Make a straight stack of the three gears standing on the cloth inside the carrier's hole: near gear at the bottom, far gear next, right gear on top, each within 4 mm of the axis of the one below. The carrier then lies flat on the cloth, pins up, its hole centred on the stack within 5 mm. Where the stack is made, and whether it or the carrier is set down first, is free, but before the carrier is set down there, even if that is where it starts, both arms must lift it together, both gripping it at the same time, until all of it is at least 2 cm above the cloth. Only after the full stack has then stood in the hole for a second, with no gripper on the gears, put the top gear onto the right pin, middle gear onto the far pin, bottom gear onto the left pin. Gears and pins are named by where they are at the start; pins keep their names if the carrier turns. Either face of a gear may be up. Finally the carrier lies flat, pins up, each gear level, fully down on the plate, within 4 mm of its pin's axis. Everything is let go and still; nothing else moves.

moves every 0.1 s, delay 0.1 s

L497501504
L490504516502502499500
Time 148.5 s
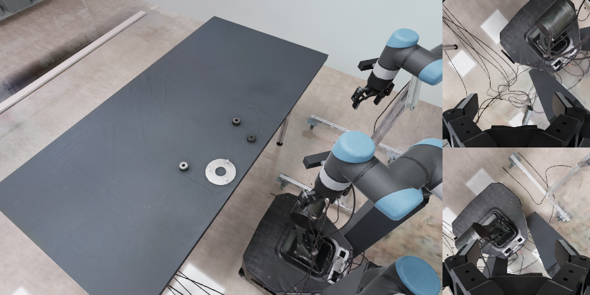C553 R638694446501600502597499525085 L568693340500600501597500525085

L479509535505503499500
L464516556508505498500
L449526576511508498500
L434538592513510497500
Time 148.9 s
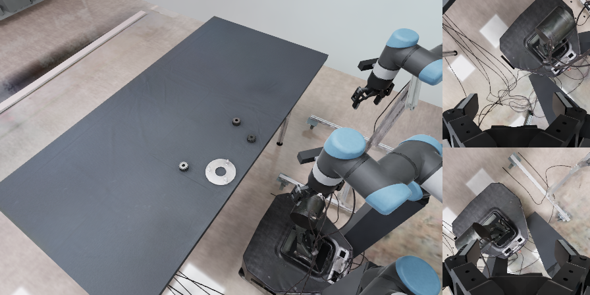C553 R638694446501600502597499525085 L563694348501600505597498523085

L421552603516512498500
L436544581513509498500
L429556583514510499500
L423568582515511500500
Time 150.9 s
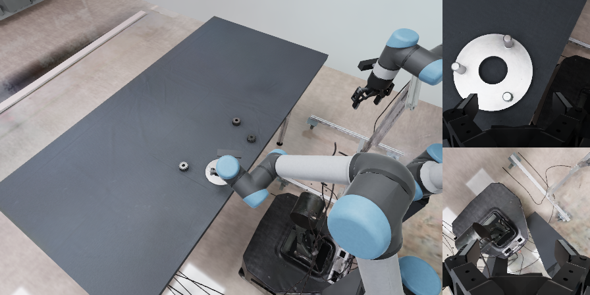C553 R638694446501600502597499525085 L505753404504590544600500490085

hold
hold
hold
hold
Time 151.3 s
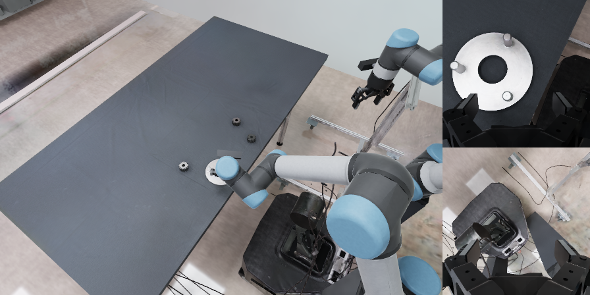C553 R638694446501600502597499525085 L505754404505590544599500490085

hold
R497500502500499500500
R488500506500495501500
R473500513500488503500
R454500520500480505500
R433502527500472507500
R412506532500464509500
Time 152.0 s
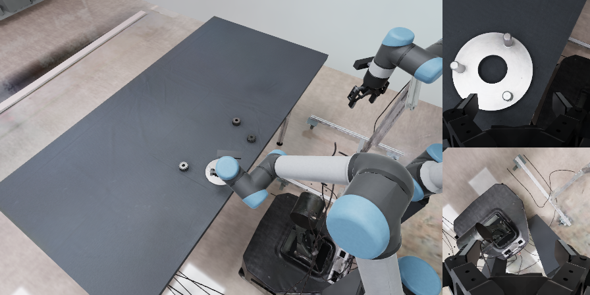C553 R632694448499600502594501533085 L505754404505590544599500490085

R392513534500457510500
R374521533501451512500
R398520524501460510500
R387528519502457511500
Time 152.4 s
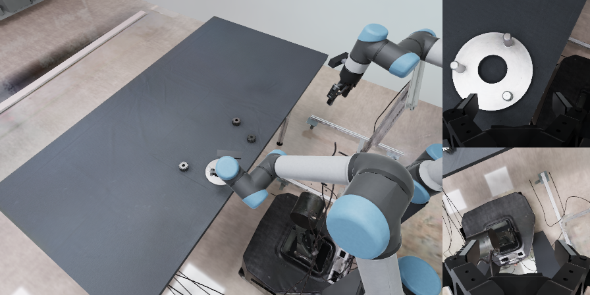C553 R609697456490600500578508562085 L505754404505590544599500490085

R376538512502453512500
R399533507502462510500
R384544500503457511500
R374556490503453513500
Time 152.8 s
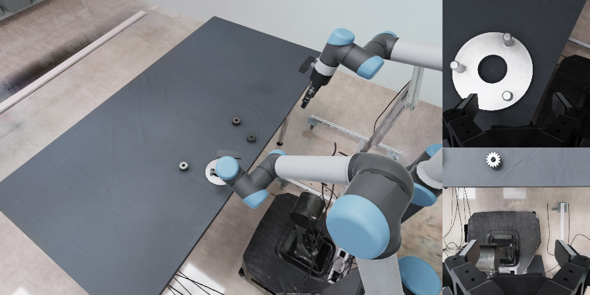C553 R582704460482598497551512585085 L505754404505590544599500490085

R398547489503462510500
R387559479504458512500
R383569469504455513500
R407558472503464511500
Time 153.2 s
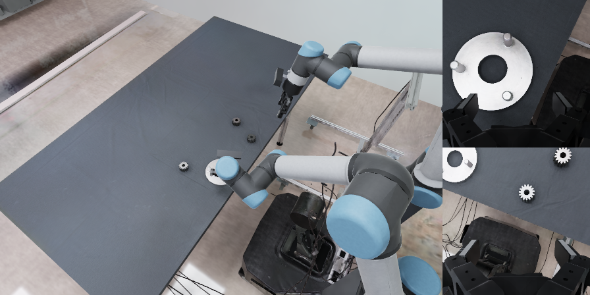C553 R555716458475596492517513598085 L505754404505590544599500490085

R402568462504461512500
R404575454504460513500
R425560461503468511500
R425566454504467511500
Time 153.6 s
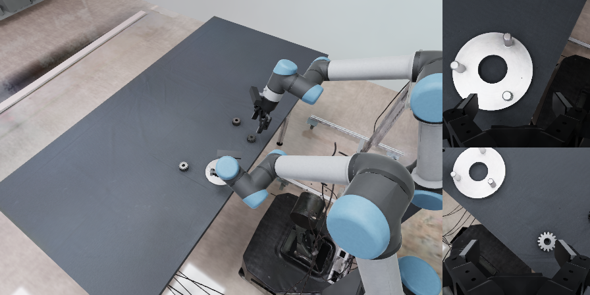C553 R532731450469594485484510598085 L505754404505590544599500490085

R431567451504468511500
R436567449504469511500
R445562452503472510500
R459549461502479508500
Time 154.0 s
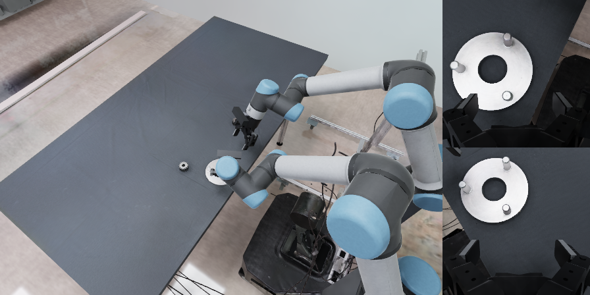C553 R515747439465591479458504590085 L505754404505590544599500490085

R473533473501486505500
R485520484501492503500
R492511491500496502500
R496506495
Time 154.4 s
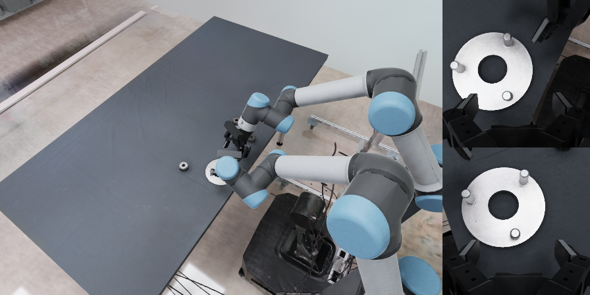C553 R507756431463590476445500584085 L505754404505590544599500490085

R498504497
R499503498
R499503498
R500502499
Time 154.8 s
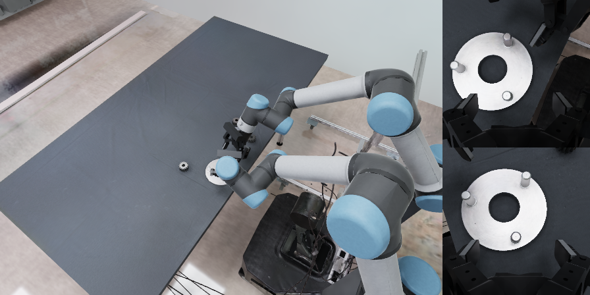C553 R506756431463589475444500583085 L505754404505590544599500490085

hold
hold
hold
hold
R498503499500500499482 L498505501500500500489
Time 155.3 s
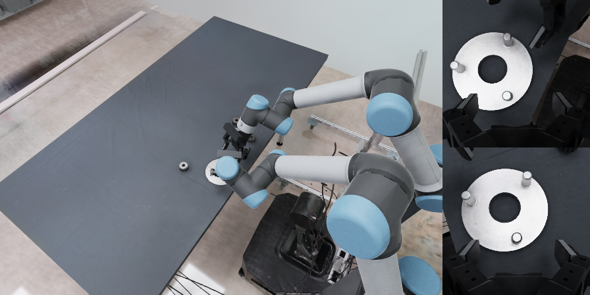C553 R506757430463589475444500583085 L505754404505590544599500490085

R497506498500500499482 L495510501500500500489
R495509497500500499468 L493515502500500500478
R494511496500500500468 L490519502500500500478
R494512496501500500471 L490521503500500500472
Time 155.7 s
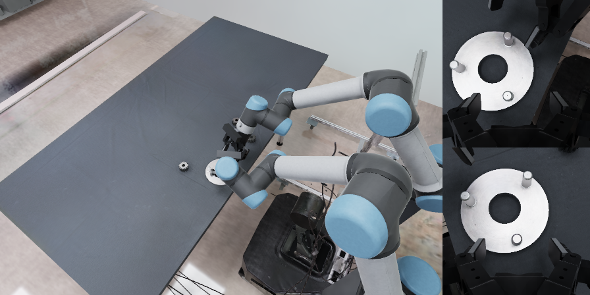C553 R506758430463589475444500583069 L504755404505590544599500490076

R494513496501500500476 L491522504500500500476
R495512497501500500484 L493521505500500500471
R495511497500500500485 L495521506500500500476
R496509498500500500492 L497518506500500500480
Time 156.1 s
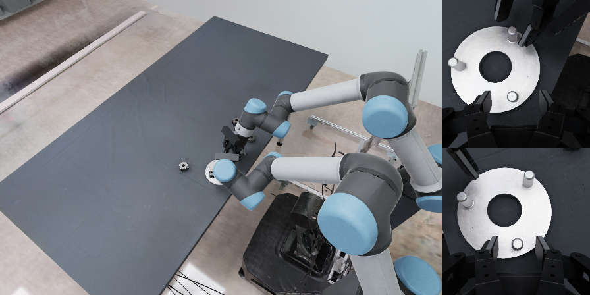C553 R504761429463590475444500583043 L502760405505590544599500490053

R496508498500500500493 L498516506500500500485
R497506499 L498512505500500500492
R498504499 L499509504
R498502500 L499506503
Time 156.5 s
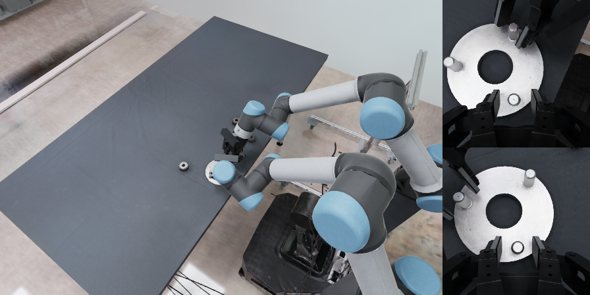C553 R504763428463590475444500583035 L502763406505590544599500490037

L499504502
R499500500500500500464 L499503502500500500464
R499500500500500500464 L498503501500500500464
R500500500500500500464 L499503501500500500464
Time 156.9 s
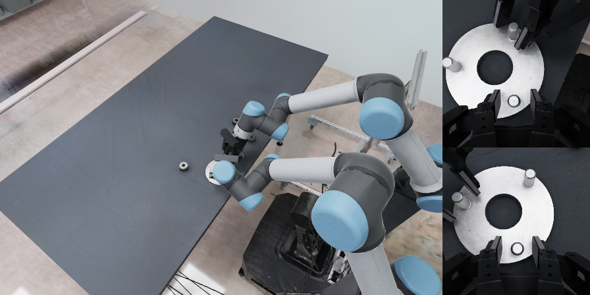C553 R503764428463590475444500583035 L502764406505590544599500490036

L499502501
R500500500500500500479 L499501500500500500474
R500500500500500500486 L500501500500500500486
R500500500500500500486 L500500499500500500486
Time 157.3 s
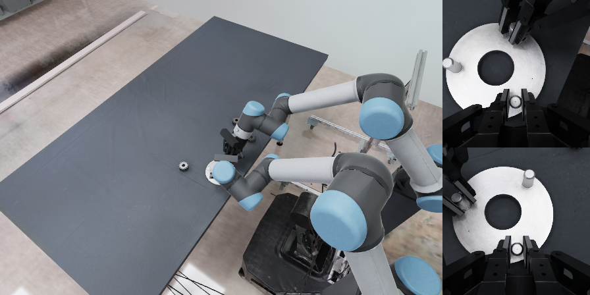C553 R503764428463590475444500583014 L502764407505590544599500490014

R500500500500500500486 L500500499500500500486
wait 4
R501493500 L500493499
R501486500 L500485499
R501478500 L500478499
R500471500 L500471500
R499467500 L500467500
R499465500 L499465500
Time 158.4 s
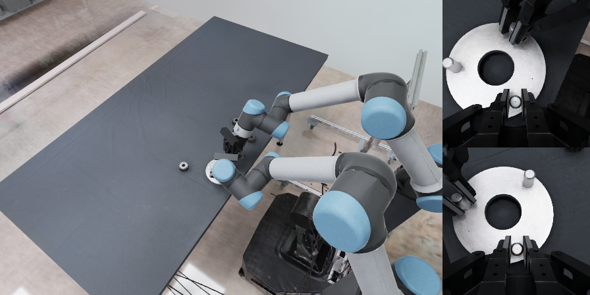C553 R503761428464590475444500583014 L502761406505590544599499490014

R499471500 L499471500
R499478500 L499478500
R499484500 L499484500
R499488500 L499488500
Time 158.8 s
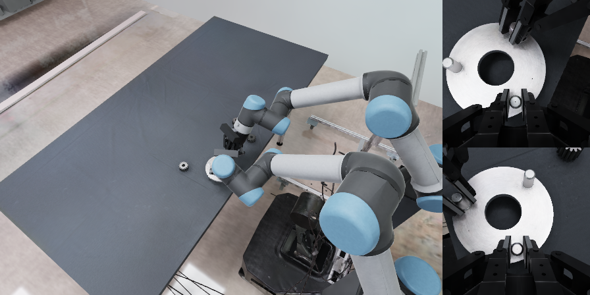C553 R503755428464590475444501583014 L502756406505590544599499490014

R499492500 L500491500
R499495500 L500495500
L500498500
hold
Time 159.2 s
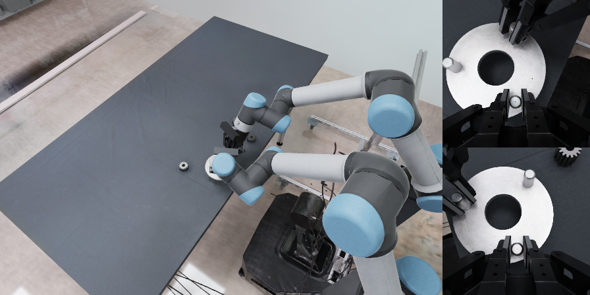C553 R503752428463590475444500583014 L502753406505590544599500490014

R500502500
R500503500 L501502500
R500503500 L501502500
R500503500 L501502500
R502503505 L502503505
R503503510 L503503510
R504503515 L504503515
R504503519 L504503519
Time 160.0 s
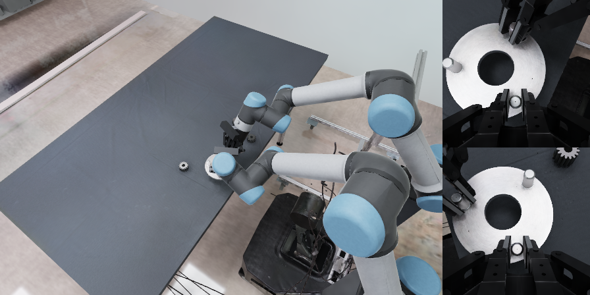C553 R503752429463589475444500583014 L502752407504590544599500490014

R505505521 L504505521
R505506522 L504506522
R504506518 L504507518
R503510514 L503510514
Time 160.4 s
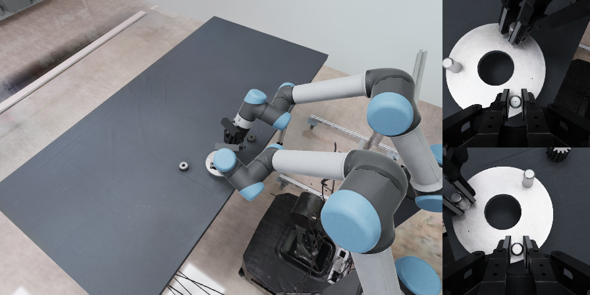C553 R504752433463589475444499583014 L503752412504590544599500490014

R503513511 L503513511
R502515509 L502515508
R502516506 L502516506
R502517505 L501517504
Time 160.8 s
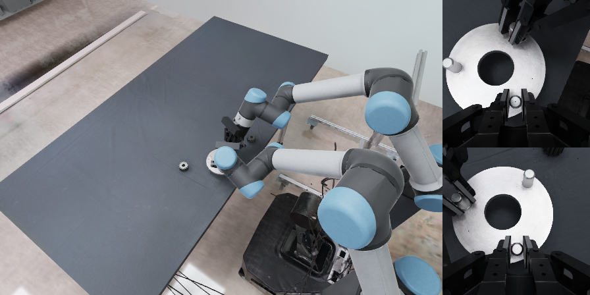C553 R504753436463590475444499583014 L503754414504589545599500490014

R502517503 L501517503
R502516502 L501516502
R502514502 L501514502
R502513501 L502513501
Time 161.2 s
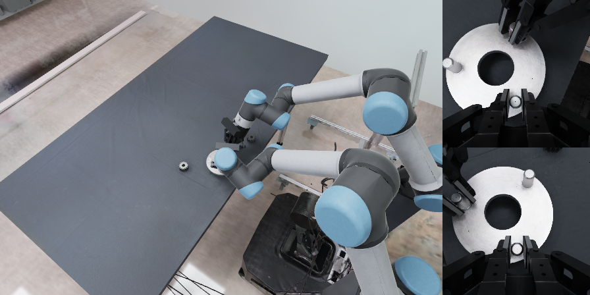C553 R504756437463589476444499583014 L503756415504589545599501490014

R502513501 L502513501
R502513501 L502513500
R502514501 L502513500
R502514500 L502513500
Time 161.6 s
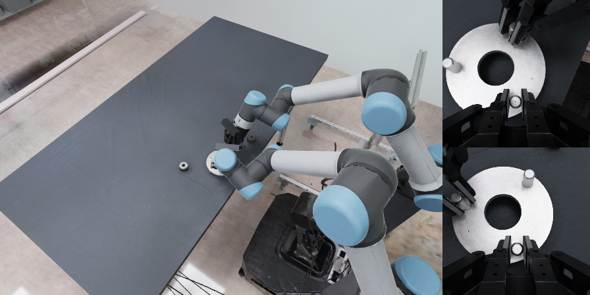C553 R504757437462589476444499583014 L503758415504589545599501490014

R502513500 L502513500
R503513500 L502513500
R503511500 L502511500
R503511500 L502511500
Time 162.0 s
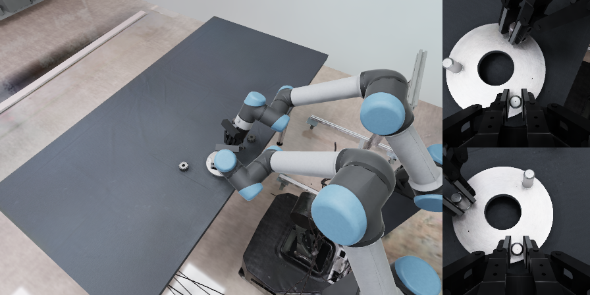C553 R504759437462589476444499583014 L503759415504589545599501490014

R503511500 L502511500
R503511500 L503511500
R503511500 L503511500
R503511500 L503511500
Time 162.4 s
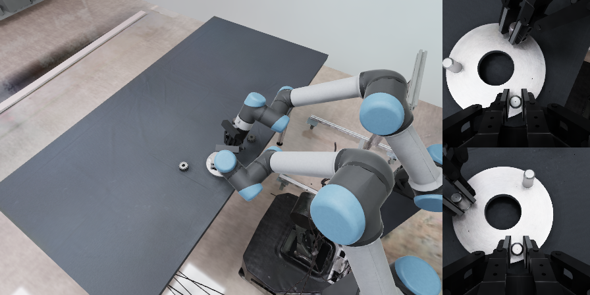C553 R504760437462589476444499583014 L503760415504589545599501490014

R503510500 L502510499
R503510500 L502510500
R502511500 L502510500
R502511500 L502511500
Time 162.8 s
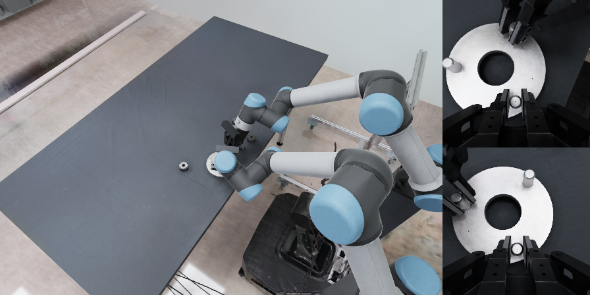C553 R504760437462589476444499583014 L503761415504589545599501490014

R503511500 L502511500
R503511500 L502510500
R503510500 L502509500
R503509500 L502508499
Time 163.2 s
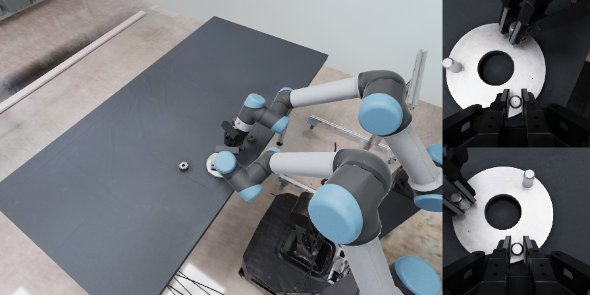C553 R504761437462589476444499583014 L503762415504589545599501490014

R503508500 L502508499
R503508500 L502507499
R503507500 L502507499
R502507500 L502507500
R502506500 L502506500
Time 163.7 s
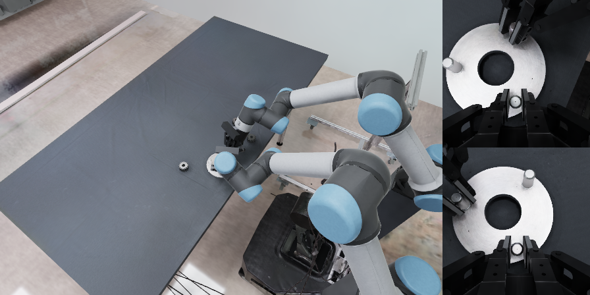C553 R504762437463589475444499583014 L503763415504589544599500490014

R502505500 L502505500
R502505500 L502504500
R502505500 L502505500
R502506500 L502506500
R502507500 L502507500
R502508500 L502508500
R502507500 L501508500
R502506500 L501507500
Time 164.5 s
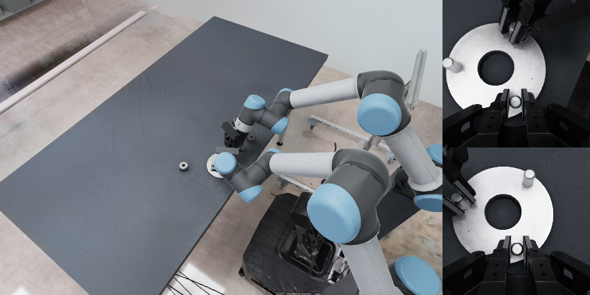C553 R504763437463589475444499583014 L503763415504589544599500490014

R501504500 L501504500
R501501500 L501501500
R501500500499500499520 L501500500500500500520
R501501500499500499520 L501500500500500500520
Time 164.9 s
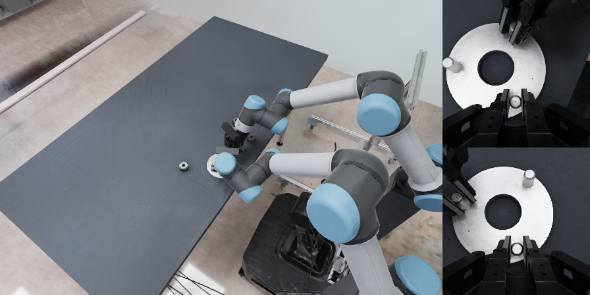C553 R504763437463589475444499583014 L503764415504589544599500490014

R501500500500500499520 L501500500500500500520
R501501500500500500520 L501500500500500500520
R501501500500500500512 L501500500500500500517
hold
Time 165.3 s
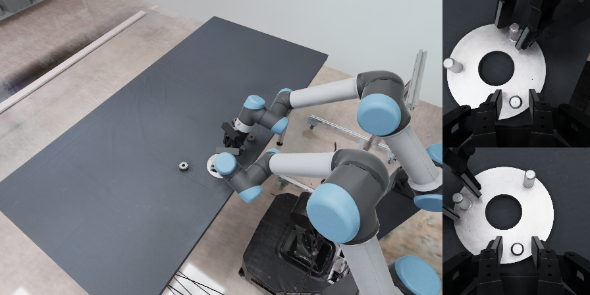C553 R505763437463590475444500583034 L503764415504589545599500490033

hold
hold
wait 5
R502493503500500500517 L500494496500500500517
R505486504500500500517 L499487493500500500517
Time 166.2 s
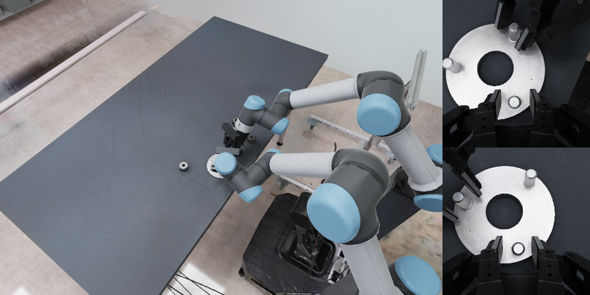C553 R505764437463590475444500583034 L503764415504589545599500490034

R510475507500500500540 L499476487500500500540
R514465510500500500540 L498467482500500499540
R515463511500500500537 L498465481500500499540
R515464511500500500534 L498466482499500499534
